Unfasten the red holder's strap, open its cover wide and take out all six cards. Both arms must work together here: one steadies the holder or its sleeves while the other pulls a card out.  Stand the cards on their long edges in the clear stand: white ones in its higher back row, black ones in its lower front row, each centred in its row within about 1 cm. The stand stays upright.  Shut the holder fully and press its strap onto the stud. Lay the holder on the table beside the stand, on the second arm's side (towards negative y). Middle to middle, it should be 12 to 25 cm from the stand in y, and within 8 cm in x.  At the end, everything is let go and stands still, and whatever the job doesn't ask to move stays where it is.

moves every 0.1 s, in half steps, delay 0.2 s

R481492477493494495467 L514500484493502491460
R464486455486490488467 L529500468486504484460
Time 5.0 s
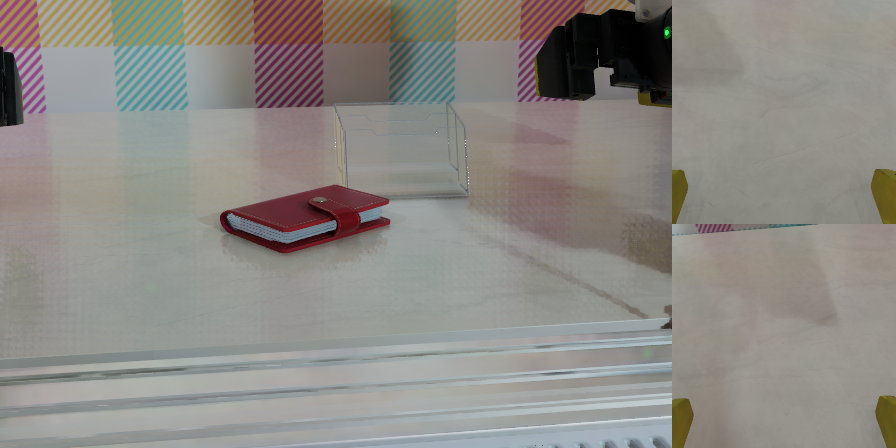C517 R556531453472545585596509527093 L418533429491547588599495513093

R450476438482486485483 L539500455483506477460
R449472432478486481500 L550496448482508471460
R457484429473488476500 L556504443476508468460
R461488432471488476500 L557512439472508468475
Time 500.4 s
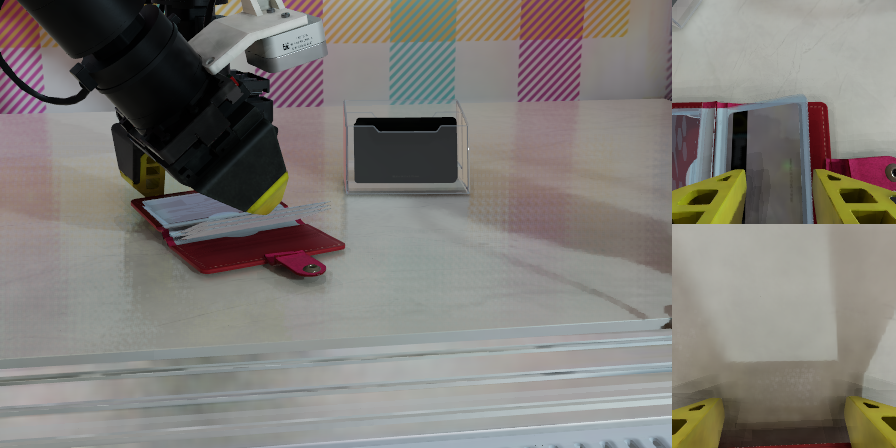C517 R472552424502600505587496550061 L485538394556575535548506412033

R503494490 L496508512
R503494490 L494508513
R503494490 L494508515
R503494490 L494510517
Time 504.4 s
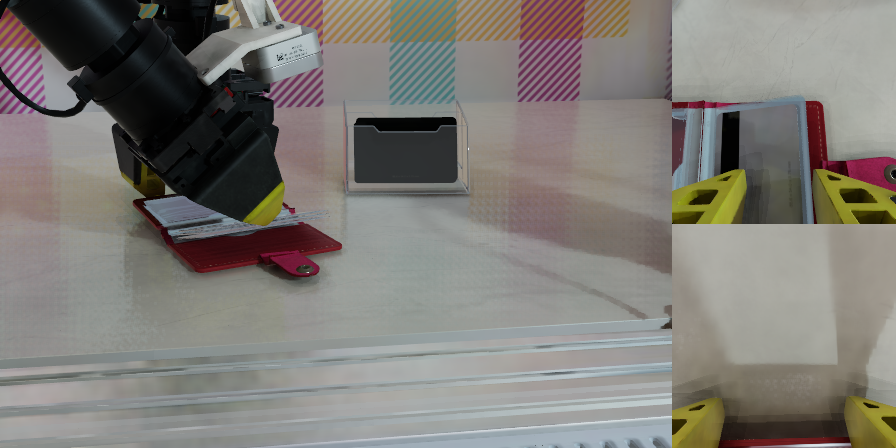C517 R472552424502600507587495550061 L485540394559575530543502410033

R501496492 L500496498506492503500
R501498492 L503494494506492501500
R501498494 L503492494504492501500
R503498494 L501488496504492499500
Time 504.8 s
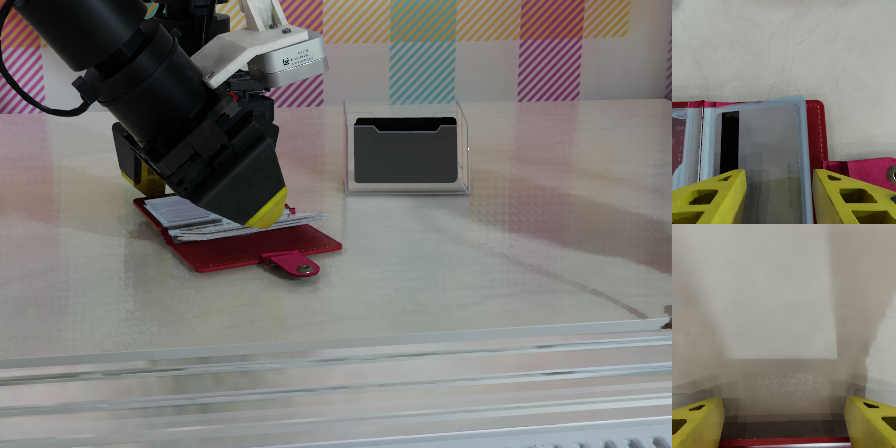C517 R472551424502600507587495550061 L486540394557576531544505410033

R501498494 L501488496504494499500
R501498494 L501486496502494498500
R499498496 L501488496502494498500
L498488498502494498500
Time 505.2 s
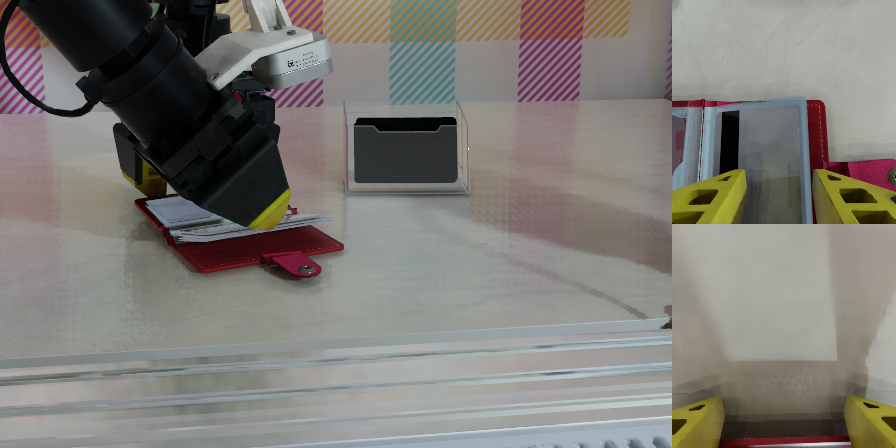C517 R472551423503600507586494550061 L486540393556576532544506410033

L498488498502494498500
L498488498502494498500
R496498499 L496490497502494498500
R496498501 L494496497
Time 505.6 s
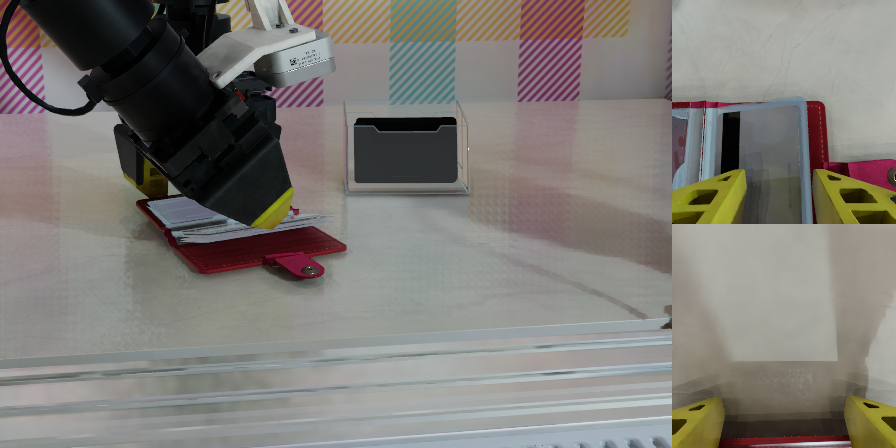C517 R473551423503600506586494550061 L487539393556576533544506411033

R494498503 L494504497
R494498503 L497508495
R494498503 L497508495
R494498503 L497508495
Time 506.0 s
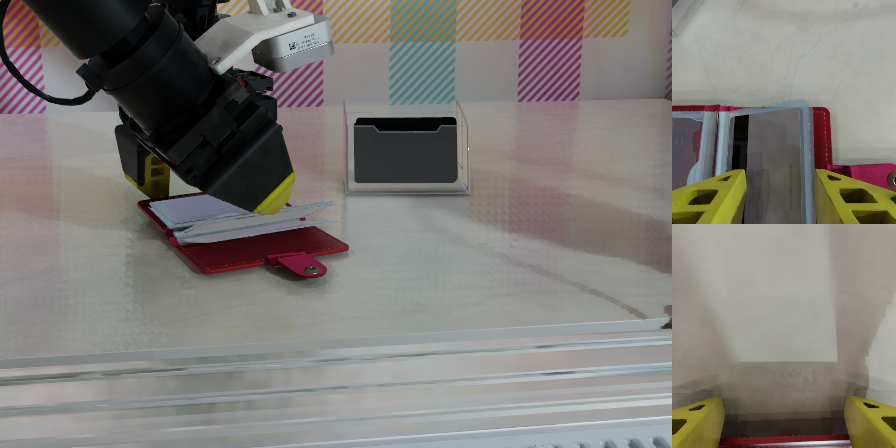C517 R473551422503600506586494550061 L486538393556575535547506412033

R495498503 L497508495
R495498503 L496506497
R495498503 L498506498
R495498505 L498504498
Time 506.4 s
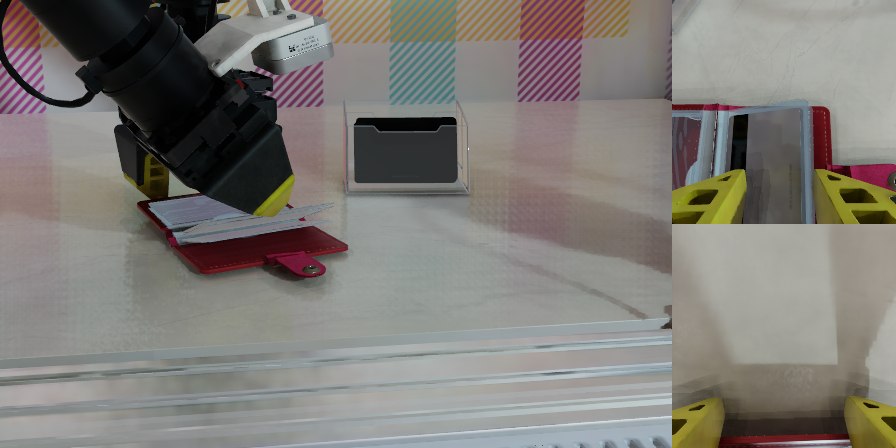C517 R473551422503600505586495550061 L486538393556575535547506412033

R495498505 L498504498
R495498503 L498504498
R495498503 L498504498
R495498503 L498504498
R495498505 L498504498
R495498503 L498504498
R495498503 L498504498
R497498506
R497498504
R497498506 L498506500
R497498506 L498508502
R497498504 L498510502
R497498506 L498512502
R499500504 L500514502
R499500504 L499512504
R501500504 L501510504
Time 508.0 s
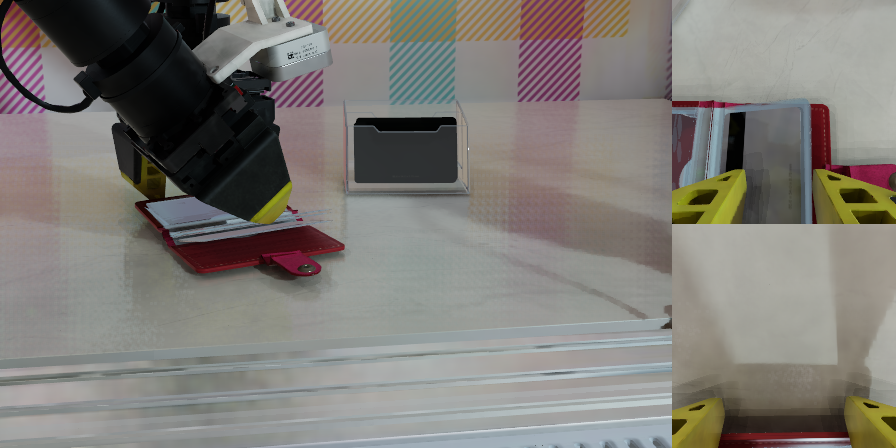C517 R472551422502600505587496550061 L486539393555576535547506412033

R503500505 L501508504
R503500505 L501508504
R501500504 L501506506
R501500504 L501506506
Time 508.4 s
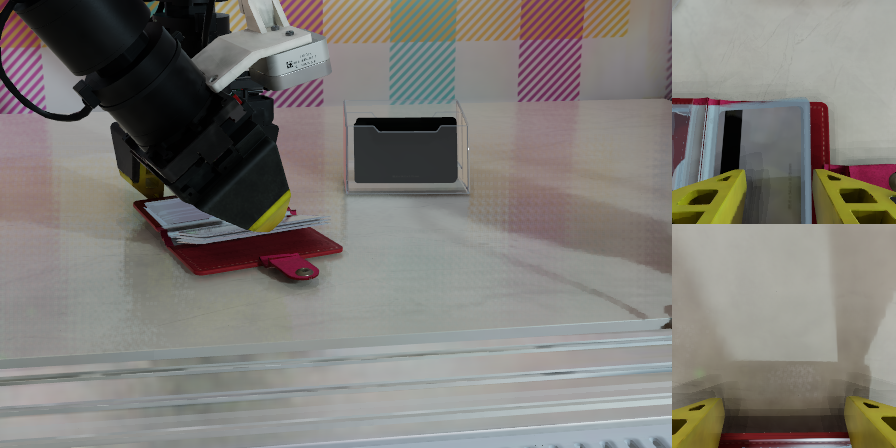C517 R472551422502600505587496550061 L486540392556576535547506412033

R501500504 L501504506
R501500504 L501504506
L501504506
L501504506
L501502506
L501500506
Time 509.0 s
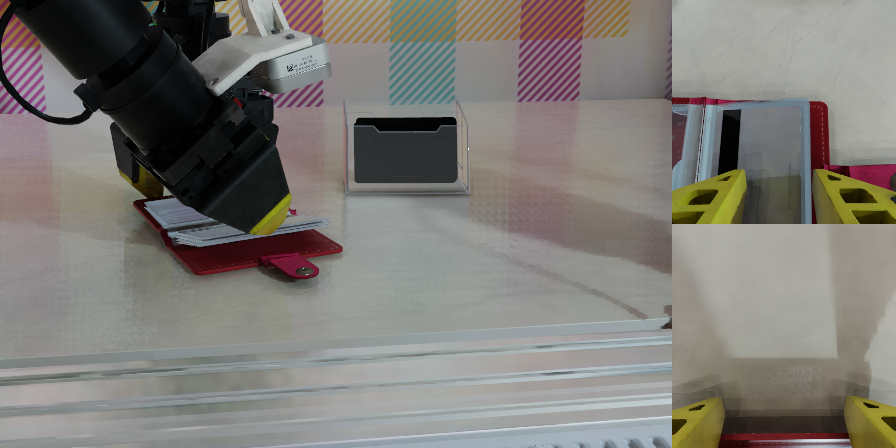C517 R472551422502600505587496550061 L486541392556576534547506412033

L501500504
L501500504
L501500504
L501500504
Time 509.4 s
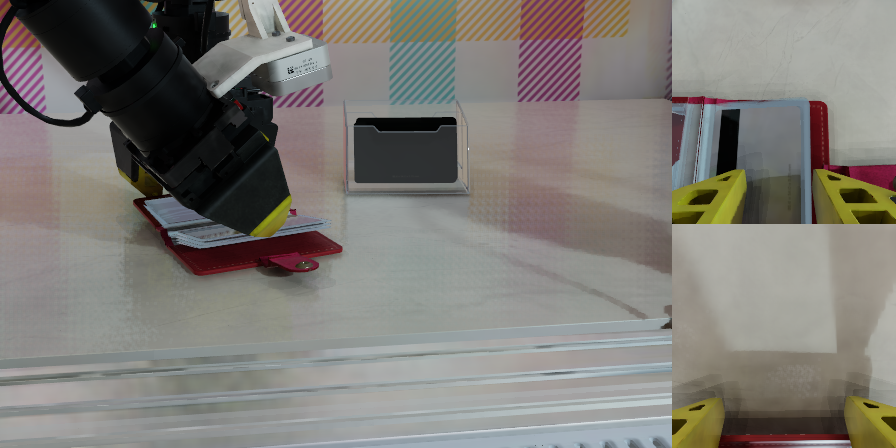C517 R472551422501600505587496550061 L486541393555576534547506412033

R504502501 L499496504
R504502501 L499492506
L499488506
R504502501 L499482506
L499478508
L497474510
L496470512
R504502499 L496466514
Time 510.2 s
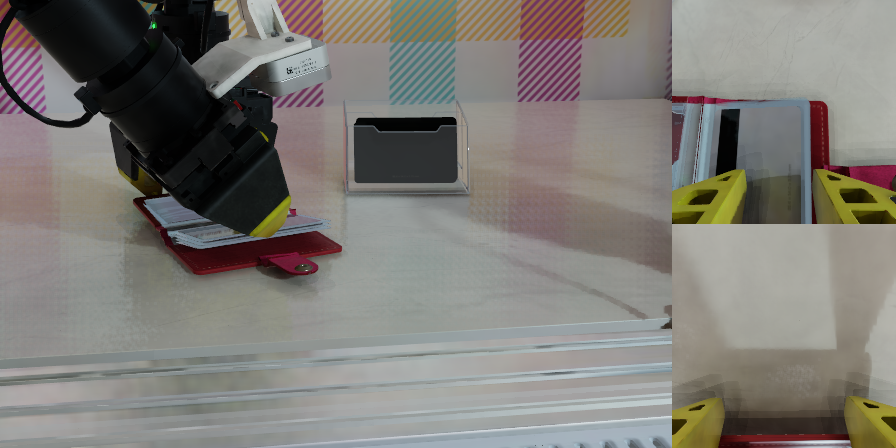C517 R472551422501600505587496550061 L486541393556576534547505412033

R505502497 L498462514
R507502495 L500458516
R507502495 L500454516506502497500
R509502493 L501452518506502497500
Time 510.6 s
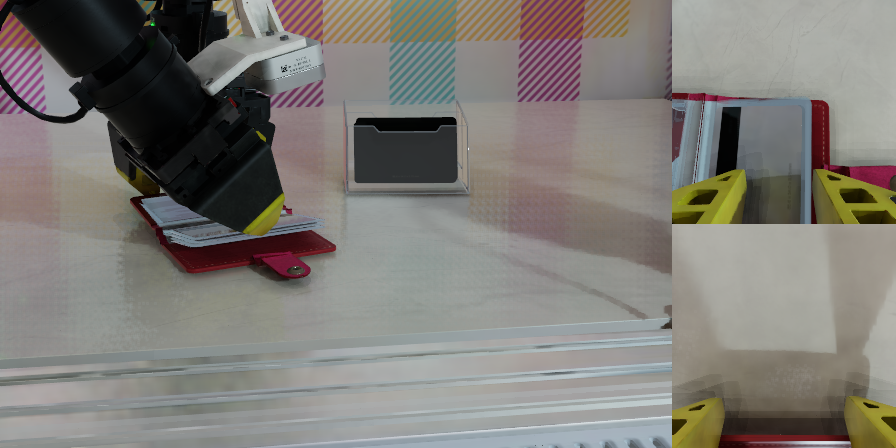C517 R471551423500600507587496550061 L485541393555577533547504412033

R509502493 L501452520506502497500
R509502493 L501454520506502497500
R509502493 L501456520508500497500
R509502493 L501458518508500497500
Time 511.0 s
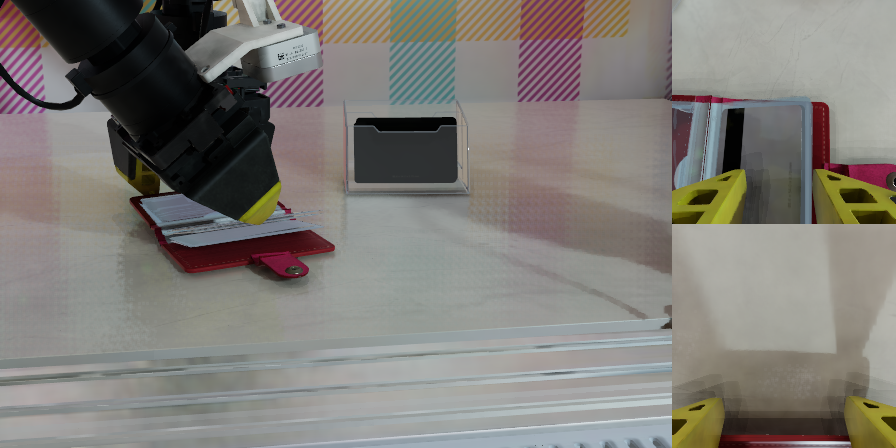C517 R471551423500600507587496550061 L484539393555577532546503411033

R507502493 L503462519508500497500
R507502493 L503464519508500497500
R507502493 L503464519508500497500
R509502495 L503464519508500497500
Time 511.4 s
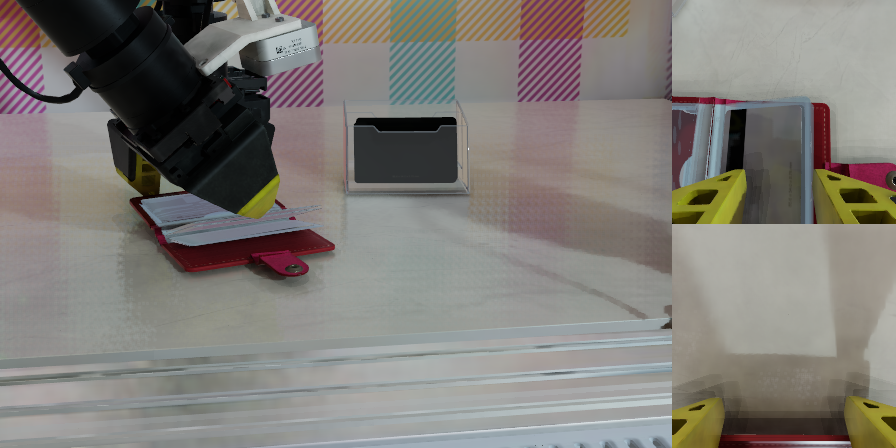C517 R471551423500600507587496550061 L484538394555577532546503411033

R507502495 L504468517508500497500
R507502495 L504476513506500499500
R505500497 L503490506
R505500497 L504496503
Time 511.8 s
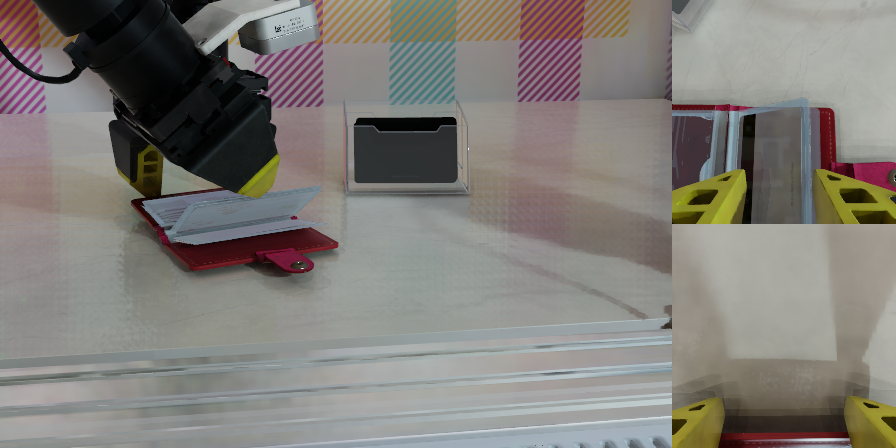C517 R471551423501600507587496550061 L484535395556576533546505411033

hold
hold
L502494502510500503500
L499492504515500508500
L497488508525500512500
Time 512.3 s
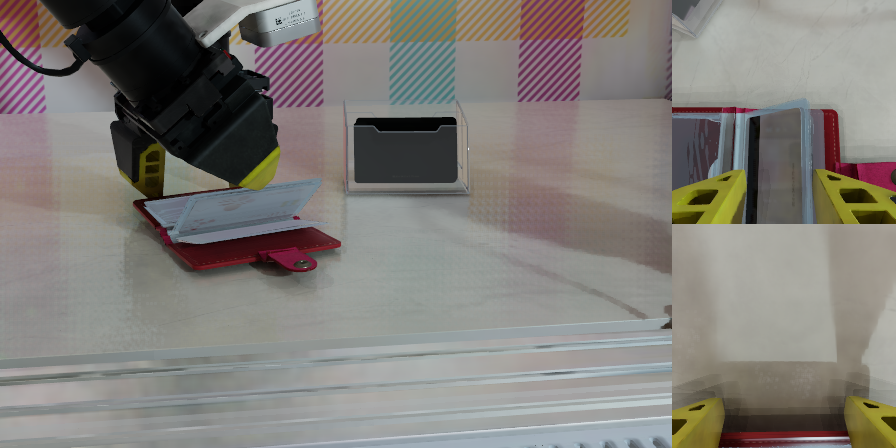C517 R472551423501600506587496550061 L484534396556576534546506411033

L497488508528500514500
L495492509530500516500
L493496507530500516500
R494498503 L489504505526500518500
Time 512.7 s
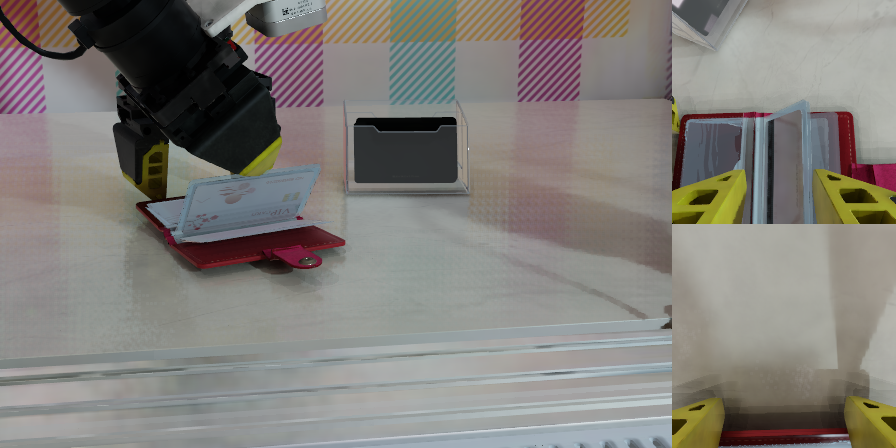C517 R473551422503600505587494550061 L484530398551574544546520413033

R491498505 L488512496522502517500
R487498506501500506500 L491520491518504515500
R487498508503500506500 L492524487514506514500
R487498508503500506500 L494526483507506511500
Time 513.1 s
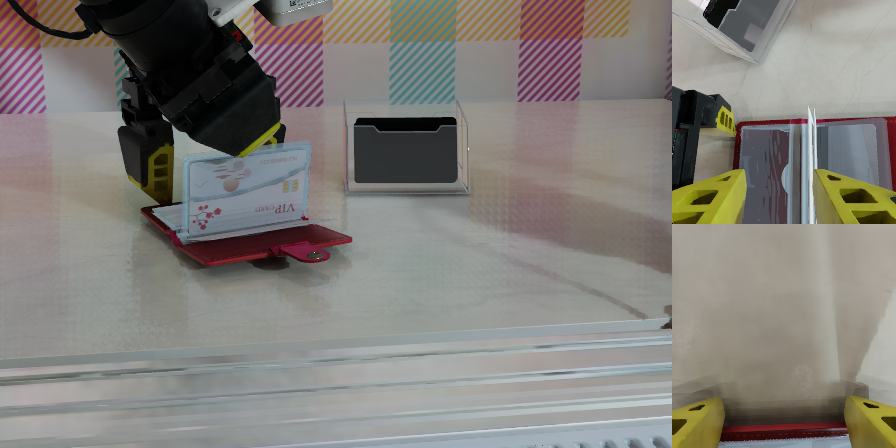C517 R474551422505600504586494550061 L483527402544569558546538420033

R487498508503500506500 L497526479503508508500
R484498510503500506500 L505522478499510504500
R484498510503500506500 L512522475496512499500
R484498510503500506500 L515520476494512497500
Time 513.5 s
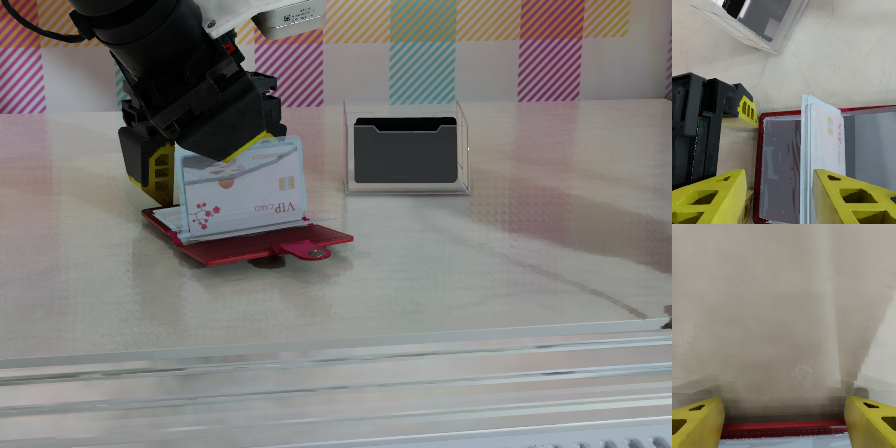C517 R474551421505600504586494550061 L480528403538568563545546423033

R486498510505500507500 L516520474495512495500
R486498510505500507500 L516520474495510495500
R486498510505500505500 L515518476495510495500
R491498509 L516510484495508495500
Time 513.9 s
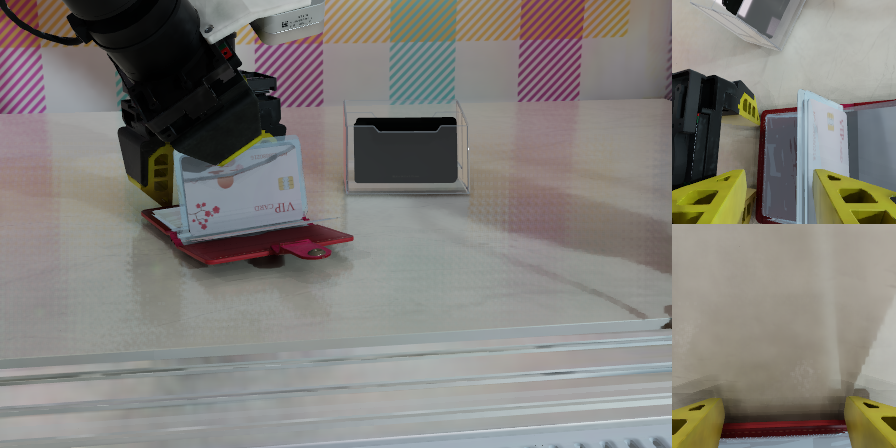C517 R473551421504600504586495550061 L480529402538569562543546423033

R493498507 L513504492495506495500
R493498507 L509504493497504495500
R495498505 L505504495
R495498503 L503504496
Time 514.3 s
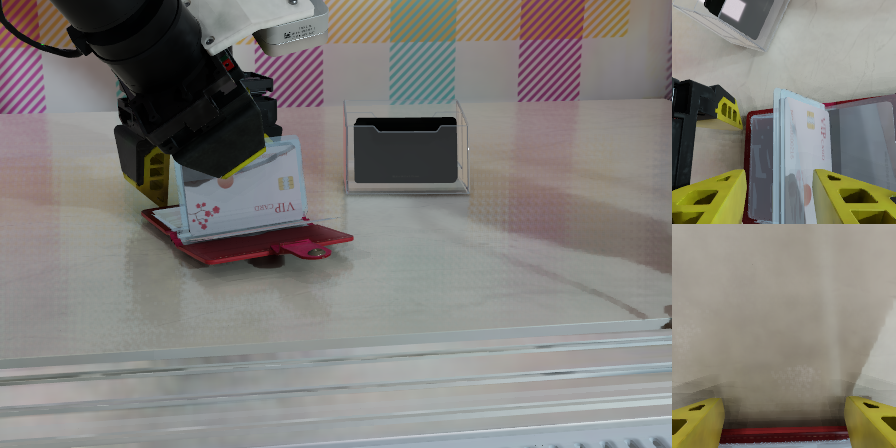C517 R473551422503600505586495550061 L481530401541568560542545421033

L500504498
L498504498
L498504500
R502504498 L498504500
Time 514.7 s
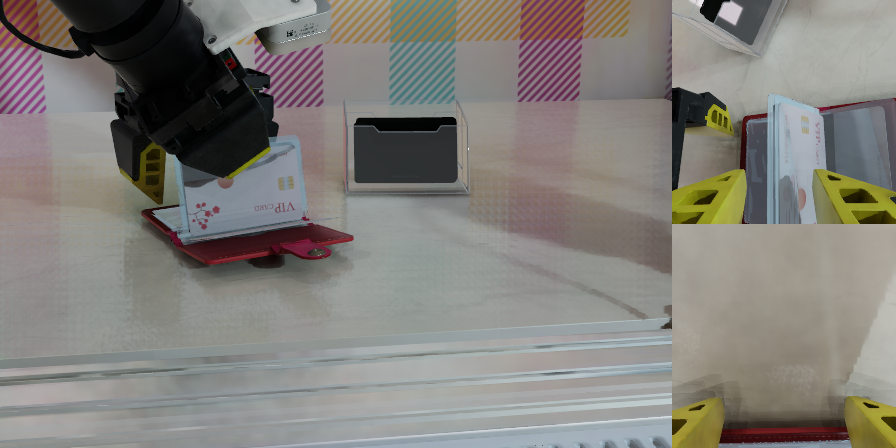C517 R472551422501600505587496550061 L482530400542568560541544420033

R502504498 L498504500
R502504498 L498504500
R502504498 L498504500
R502504498
R502504498
R502504498
R502504498
R502504498
R502504500
R504504501
R504504501 L500504498487500494500
R504504501 L503506494476500486500
R504504501 L503508492464500481500
R504504501 L505506493459500478500
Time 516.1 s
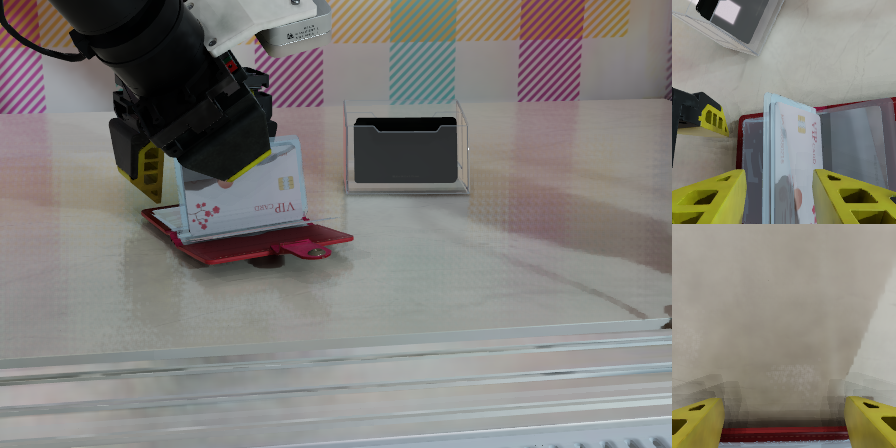C517 R472550422501600505586496550061 L482531400543569558542542419033

R504504501 L514496490461502478500
R504504501 L519492482463502479500
R504504501 L521488477468504481500
R504504501 L520488474472502484500
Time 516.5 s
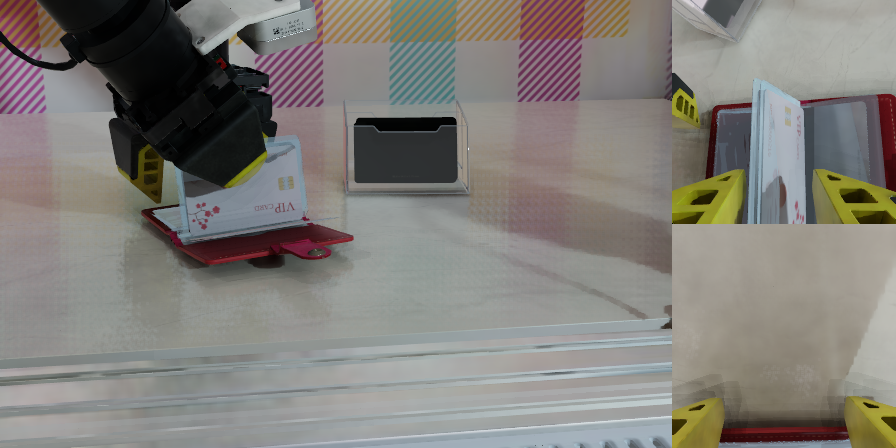C517 R472550422501600505586496550061 L482533399550574545546521414033

R502504500 L517488476479502489500
R502504498 L515488478487500492500
R502504498 L517486478493500495500
R502504498 L519486476497502495500
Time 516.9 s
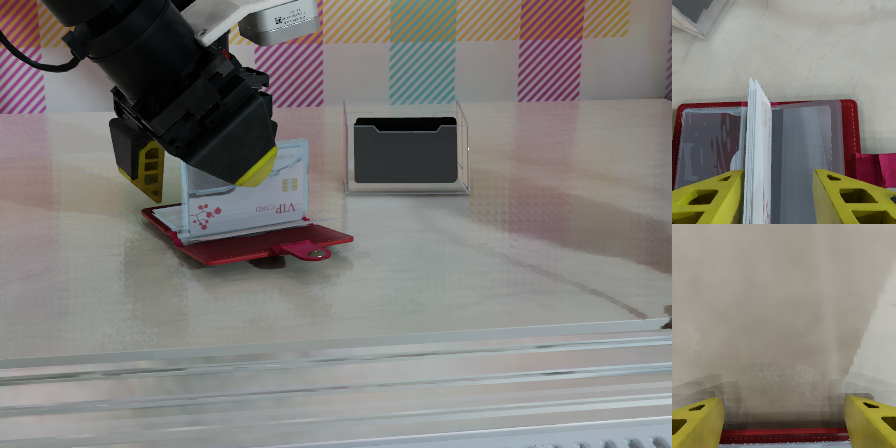C517 R472550422502600506586496550061 L483534396554576537548509413033

R502504498 L518492474
R502504498 L514496476
R502504498 L509502479
R502504498 L508502485
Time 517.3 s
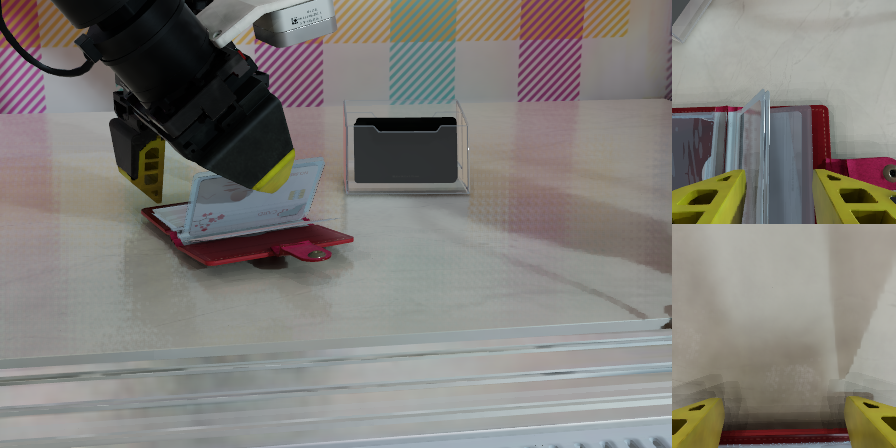C517 R472550422502600506586496550061 L487534391556576533545506411033

R502504498 L509502493506494499500
R502504498 L508502497506494497500
R502504498 L506500503506494497500
L503504506506494499500
